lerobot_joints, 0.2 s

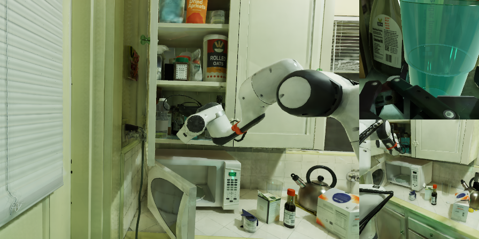R joints 7 21 -2 -91 -109 147 -62, 845 0 417, 88 -45 -13, -45 -89 0, 89. Camera -86 509 516, 91 -42 -5, -41 -91 4
{"j1.pos": 6.9, "j2.pos": 20.6, "j3.pos": -2.5, "j4.pos": -90.5, "j5.pos": -109.4, "j6.pos": 147.2, "j7.pos": -61.8, "grip.pos": 100}

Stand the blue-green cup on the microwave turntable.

{"j1.pos": 6.7, "j2.pos": 23.0, "j3.pos": -2.4, "j4.pos": -87.6, "j5.pos": -108.0, "j6.pos": 147.9, "j7.pos": -63.2, "grip.pos": 100}
